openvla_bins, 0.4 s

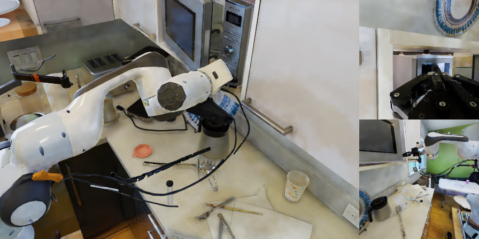R 157 -145 969, 52 -27 81, -84 -33 43, 0. Camera 1032, 0 -80 -60

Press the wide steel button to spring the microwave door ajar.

121 133 122 128 128 128 0
